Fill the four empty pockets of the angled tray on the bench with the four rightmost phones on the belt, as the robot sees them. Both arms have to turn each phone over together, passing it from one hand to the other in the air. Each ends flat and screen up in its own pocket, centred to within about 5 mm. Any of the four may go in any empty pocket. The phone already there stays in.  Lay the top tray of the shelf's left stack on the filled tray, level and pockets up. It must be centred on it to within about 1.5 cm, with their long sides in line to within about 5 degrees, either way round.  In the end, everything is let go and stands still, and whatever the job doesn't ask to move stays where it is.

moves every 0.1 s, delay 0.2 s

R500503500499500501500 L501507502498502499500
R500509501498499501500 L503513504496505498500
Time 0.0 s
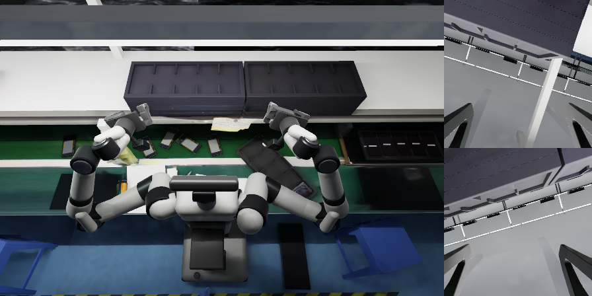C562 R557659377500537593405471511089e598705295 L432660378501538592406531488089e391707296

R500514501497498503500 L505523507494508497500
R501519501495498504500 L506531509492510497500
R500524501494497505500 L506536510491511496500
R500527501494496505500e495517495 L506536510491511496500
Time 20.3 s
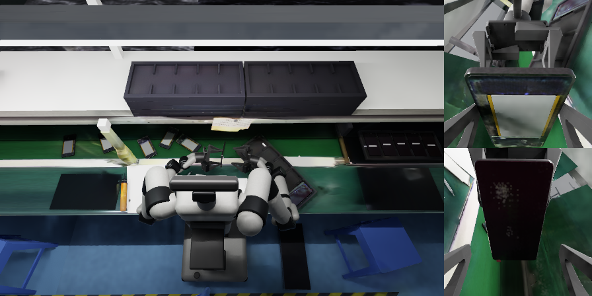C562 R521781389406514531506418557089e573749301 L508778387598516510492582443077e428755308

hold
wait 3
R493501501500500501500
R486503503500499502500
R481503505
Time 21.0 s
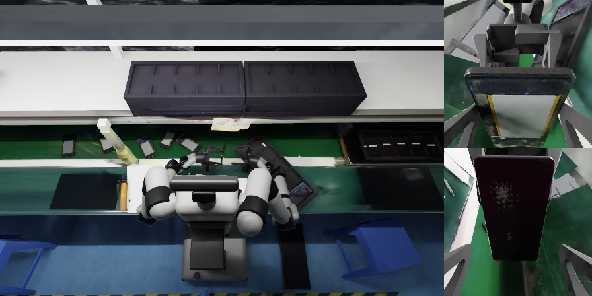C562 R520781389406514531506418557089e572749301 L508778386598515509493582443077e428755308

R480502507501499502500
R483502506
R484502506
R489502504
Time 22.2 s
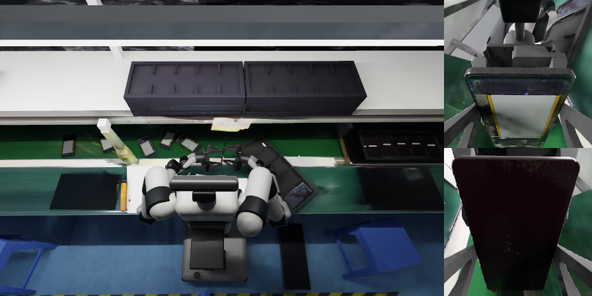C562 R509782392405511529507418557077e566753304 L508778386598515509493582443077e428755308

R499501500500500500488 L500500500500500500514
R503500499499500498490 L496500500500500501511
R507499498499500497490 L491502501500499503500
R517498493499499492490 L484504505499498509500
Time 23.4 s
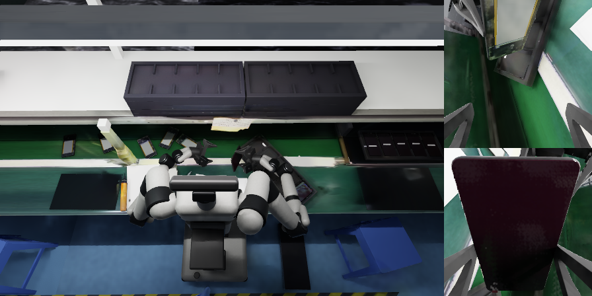C562 R527782386415545527479423561077e581742294 L498781393587546516472574439089e420751306

R530502482497498482490 L483513517498494520500e503501506
R530502481496498482490 L485515516497495520500
R531502481496499482490 L486513517497494519500
R529502482496499482490 L486511519498494519500
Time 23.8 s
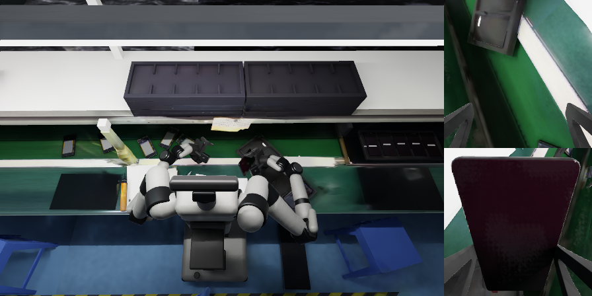C562 R542782380432569524457435563077e586735286 L490788399568571520456561434089e419750308

R529503481496499482490 L485512519498494519500
R529502482496499483490e490505484 L485513519498494519500
R529502482497500483490e486509485 L483514519497494519500
R529502483498501484490 L483515519497494519500
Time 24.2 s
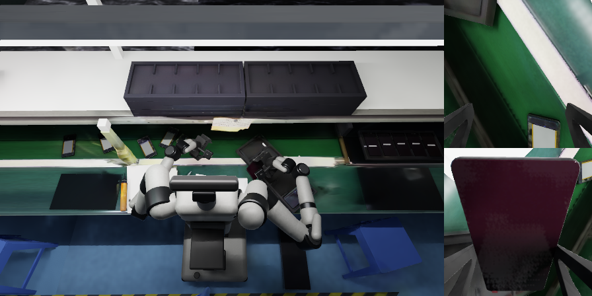C562 R556783374453586520442452566077e587732280 L486792405546586522446546430089e421750314

R531502483498501483490 L483514520498493519500
R530506480497502484490e485507485 L483514520498493518500
R529507479497502485490e482510485 L482516520498494518500
R529508480498504486490 L481518521498494519500
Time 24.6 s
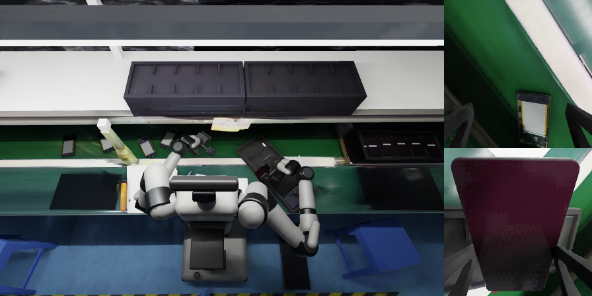C562 R568784368474595518435469570077e582734274 L480798412520595522442530424089e425750321

R529508481499505486490 L481519521498494519500
R527512480498506487490 L482520520498494516500e512492526
R528514481497506488490 L482521520498494514500e512491525
R524514487497504490490e482513497 L483518518499495512500
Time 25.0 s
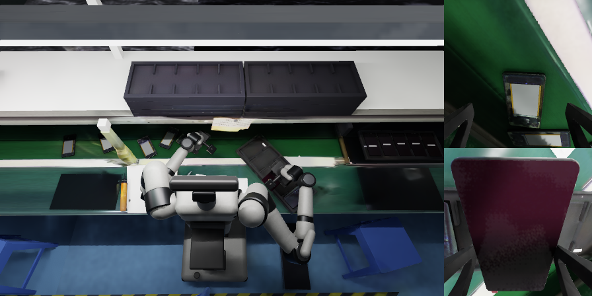C562 R580788361494598516436483575077e576737269 L474806419495598519441512420089e430748330

R521515493498503491490e483516503 L486515516500496509500
R514515501498502495490 L491513513501497506500
R511514505498501497490 L491513511501498504500
R507511507 L492511508
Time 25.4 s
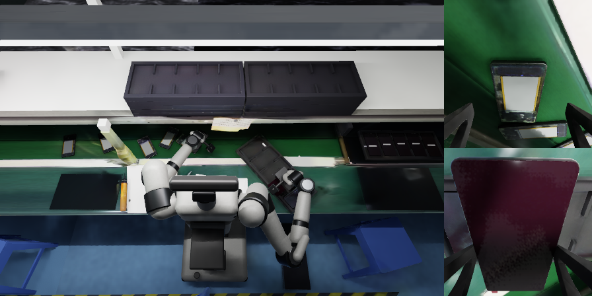C562 R588793356508599513439494579077e570740266 L468814424480597516444502417089e434746337

R506509507e497508510 L492509507
R505507506e495509509 L493507506
R504506505 L493506505
R504505503 L495506505
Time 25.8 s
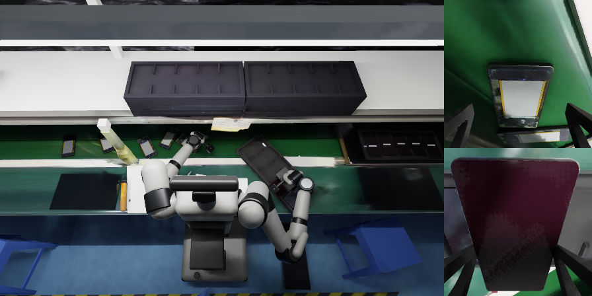C562 R592799357510599511440498580077e570743270 L466819427477596516445500417089e437745340

R503505503 L495506505
R503505503 L494505505
R503505503 L494504504
R503504503e496506507 L494504504
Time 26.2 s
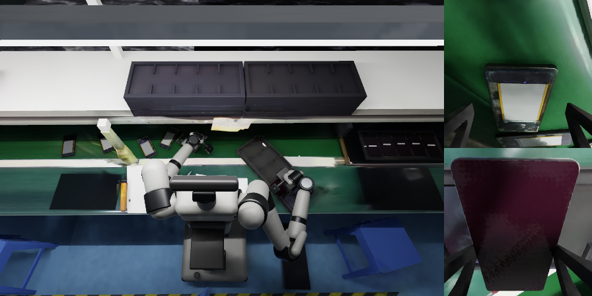C562 R593802358511599510440498580077e569744272 L465822427477596516445501417089e438745341

R502503503e495507507 L495504504
R501501503 L497502503
L497500503
L497499503
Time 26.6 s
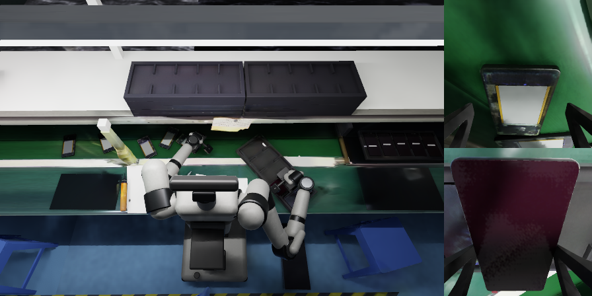C562 R594803359510599511440497580077e568746273 L464823428477596516445500417089e439744341

L497499503
L497499503
L497500502
L498500502
hold
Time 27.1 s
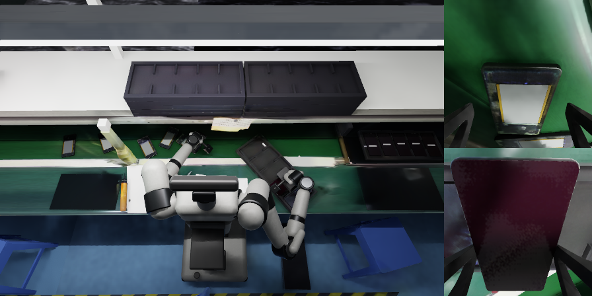C562 R594803360510599512439497579077e568746274 L464823428476596516445501416089e439744341

hold
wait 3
R504509503 L498505501
R508518506499500500490 L496509502499501500500
R508522510 L495511501
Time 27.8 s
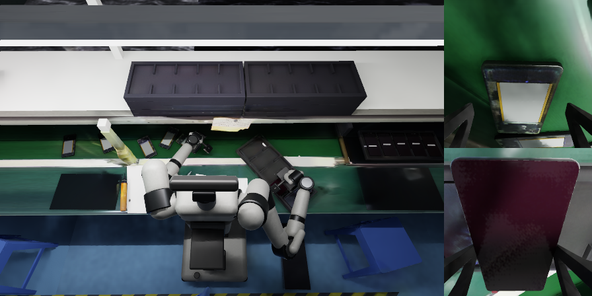C562 R594803360510599511439497579077e568746274 L463823429476596517445501416089e439744342

R508520512 L496509502499502500500
R508516512 L498507503
R506514510e501504515 L497506503
R504511509e500504513 L498505502
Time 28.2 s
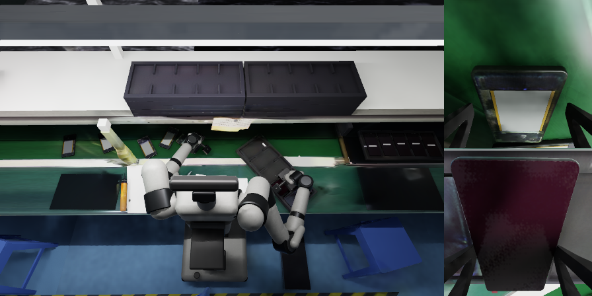C562 R598813362511599509440499580077e569747279 L461828430476596516444500417089e441743344

R502509509501499502490 L499505502
R500507506 L500503501500500500475
R501506505 L501500500500500500475
R501504505 L501499500500500500486
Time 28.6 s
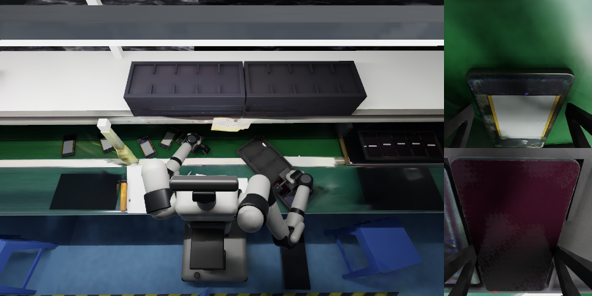C562 R601818364510599509439499579077e570748283 L460830430476596516444500417083e442742345

R501504504 L500500499500500500488
R501502504 L500498499500500500488
R501501504 L500496499500500500488
R500501504 L501492499
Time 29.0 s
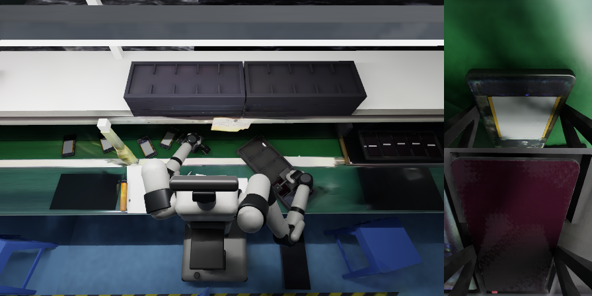C562 R601820365510599509439499579077e571748285 L461830430477596516444500417077e442742345

R500501503 L500490497500500499490
R499500503501500500514 L502488495500501497490
R499500502501500501509 L502485494499501496490
R498499502501500501507 L503481492499502494490
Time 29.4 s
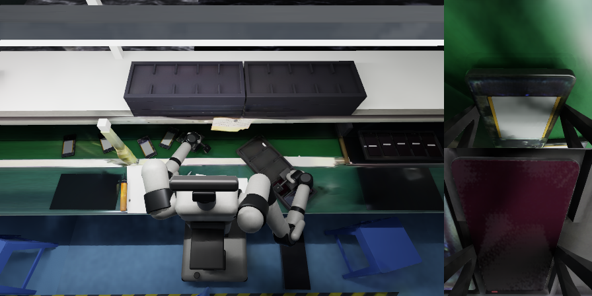C562 R602820365510599509439499579078e571748285 L462826431479596518443503418077e440743343

R498499502 L505478491500502491490
R499495501 L505480490501503490490
R498491501 L502483490500503489490
R495484500501500506500 L503486488500503489490
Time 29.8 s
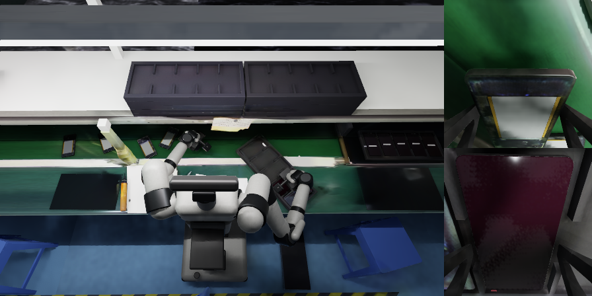C562 R601820365510599509439499579086e571748286 L465818429491598519441510420077e433744339

R494477501502500510500 L506486488501503489490
R492477500503499513500 L510487486501503488490
R489480500503499516500 L510487486501503488490
R488482501503499518505 L510488485501503488490
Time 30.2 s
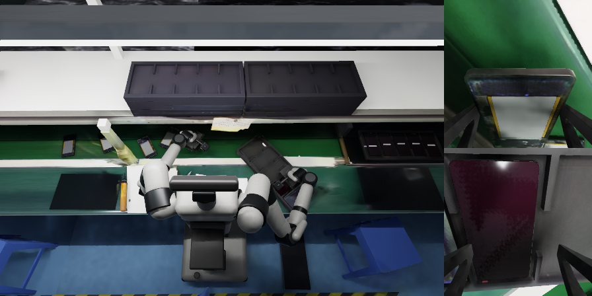C562 R598813367498599513439488578086e573747286 L468811425507598520441520422077e427745333

R488484501503499518505 L511488484502503488490e493506481
R485484504504498517500 L512488483502503488490e494506481
R480484505504498517500 L513489483501503488490
R474484507504498518500 L514490482501504488490
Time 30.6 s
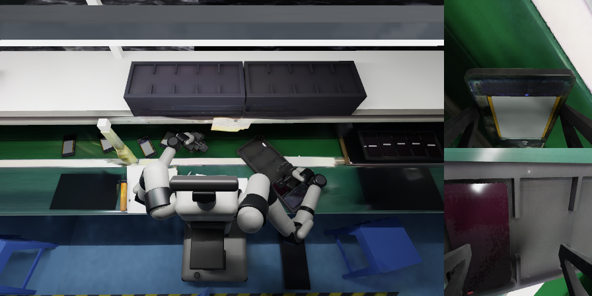C562 R592806368473594519444469577089e577744286 L472806420524595522442532425077e423747326

R470485507505498519500 L512489483501503489490
R469485508505499518500 L513489483501503489490
R469485509504499517500e507495502 L513489483501503489490
R468486509504499516500e506496502 L513490483502503489490
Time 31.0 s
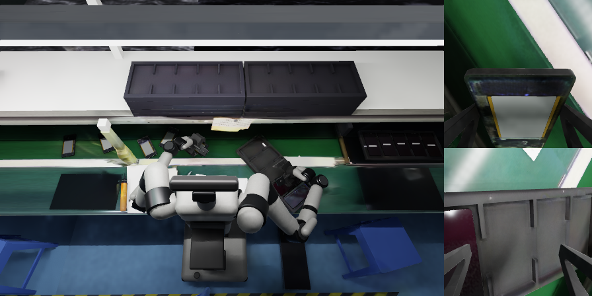C562 R583801371453585523451453573089e580741288 L476803414538590521445540427077e421748321

R470487509503499515500 L513489483502503488490
R469487509503500515500 L514489482501503488490
R469486511504500514500 L514490482501503489490
R468486511504500514500 L515489482501504489490
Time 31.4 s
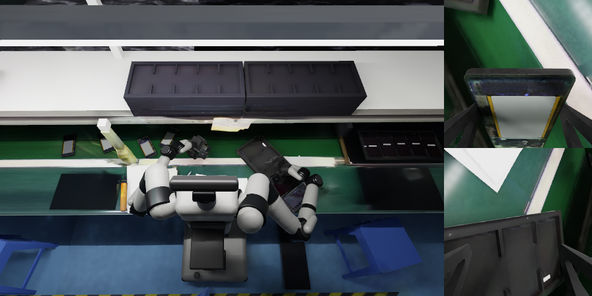C562 R568795374432569526463438569089e582741289 L482798407554581521450552431077e419749315

R465486511504500515500 L514489483501504488490
R466486512504500515500 L514489484502503488490
R467485512504500514500 L514488484502503488490
R467485512504500514500 L515487483502503487490
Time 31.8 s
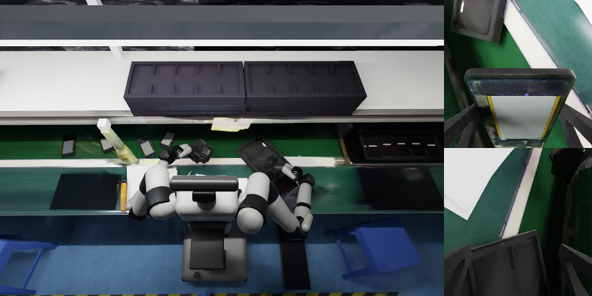C562 R556791378421554528475429566089e580743291 L487794400567572519455560434077e418749310

R467486512504500514500 L515487484501503487490
R466486512504500514500 L515487485501503487490
R468485512504501514500 L515487486501504487490
R471487510503501513500 L514489488501503488490
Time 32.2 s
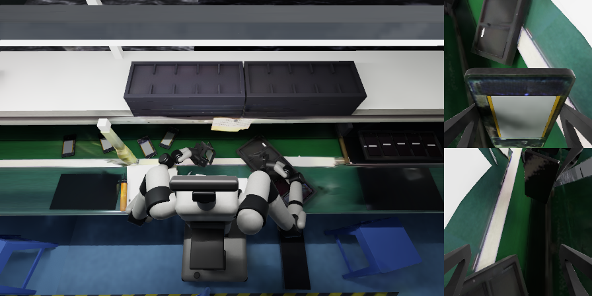C562 R544787381413540529486424563089e577746293 L492791395577561518462567436077e418750307

R474489509503500512500 L514489490501503488490e509506495
R479490508503500510500 L515488491501503488490e510506496
R482490508503501508500 L515488491501502488490
R484492506502501506500 L513489493501502489490
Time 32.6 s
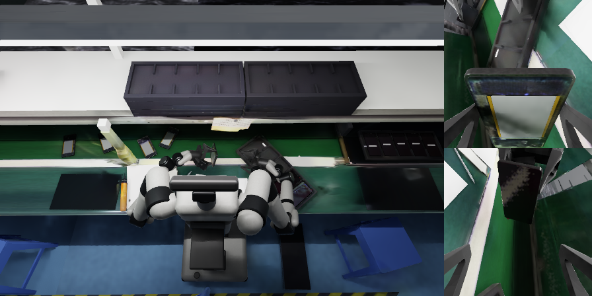C562 R531783385407523530499420560089e571750296 L498786390587546515471574439077e420751305

R485495504502500505500 L513488494501502489490
R488498504501500503500 L514488494501503488490
R491498504e498501503 L512487497501502489490
R495499502e501499502 L509490499501501493490
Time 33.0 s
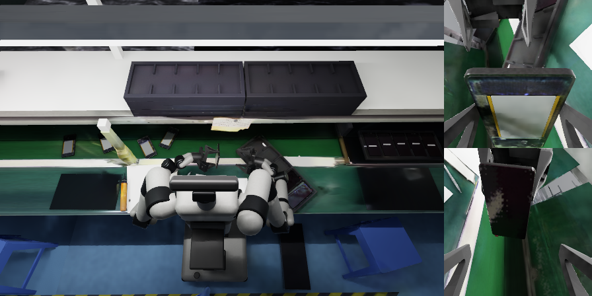C562 R526781387406516530505419558089e568752298 L501784387592536513478578441077e423752305

R495500501 L508490499501501493490
R496499503 L509490499501502493490
R495499503 L508492499501502494490
R494498503 L507491500501502494490
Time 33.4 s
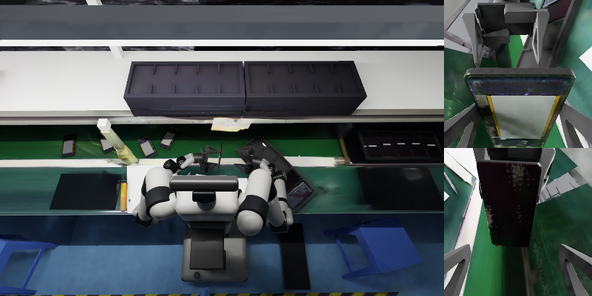C562 R524781388406514531506419558089e567753298 L505781386596525511486580442077e425754306

R492499503 L508490500501501493490
R493499502 L507491500501501494490
R494498503 L505493499501501495490
R495498503 L505492500501501496490
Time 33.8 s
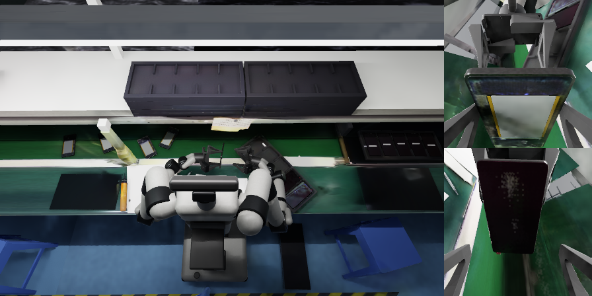C562 R522782388406515530506419558089e566753299 L507780386598519510490581443077e427754308

R495499502 L504493500500500497490
R497499501 L503494500
R498498501 L502495500
R498498501 L502496500
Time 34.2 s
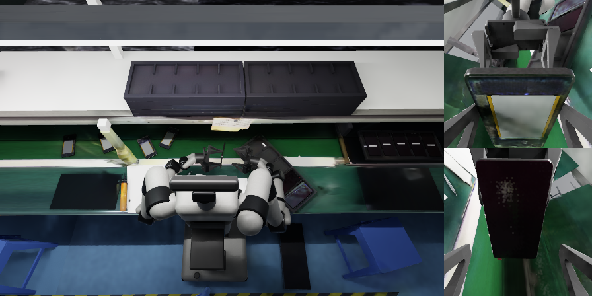C562 R521782388406514530506419558089e565753299 L508779386598517509491582443077e427754308

R498498501 L502496500
R499499501 L502496500
L502496500
L501497500
hold
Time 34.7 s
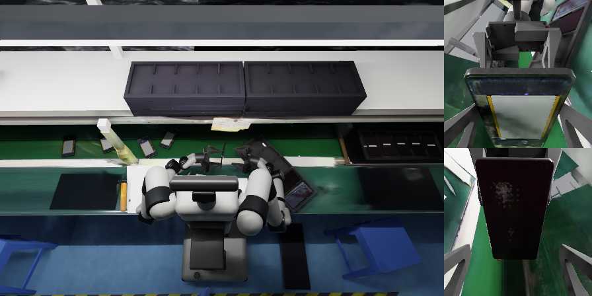C562 R521781389406514531506418558089e565754299 L508779386598516509492582443077e428754308

hold
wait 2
R493501502500499501500
R486501504
R482501507501499502500
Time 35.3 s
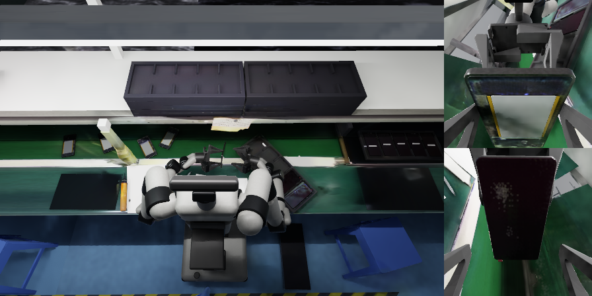C562 R520781389406514530507418557089e564754299 L508778386598515509493582443077e428754308

R482502507501499502500
R483502506
R486501505
R491501504
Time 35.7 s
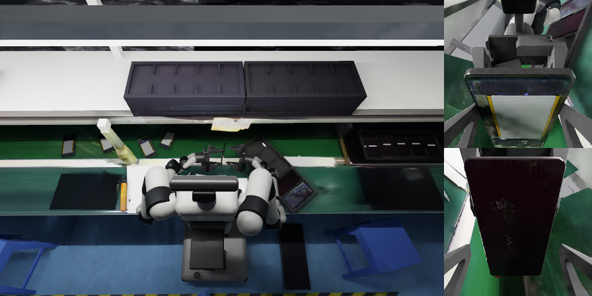C562 R513782391405512529507418557089e560756301 L508778386598515509493582443077e428754308

R492501503
R495501503
R496501502
R499501501500500500475
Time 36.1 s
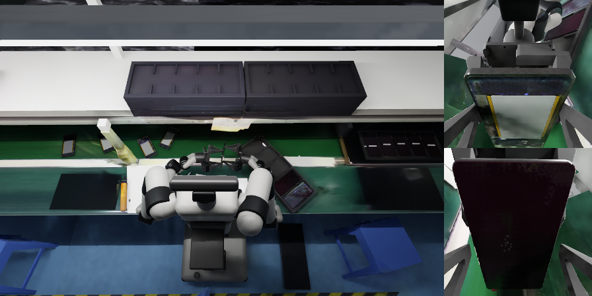C562 R509782392405511529508418557089e557757302 L508778386598515509493582443077e428754308

R500501501500500500475e504498502
R500501501500500500486
R501500501500500500488
R501500501500500500488 L500501500500501500514
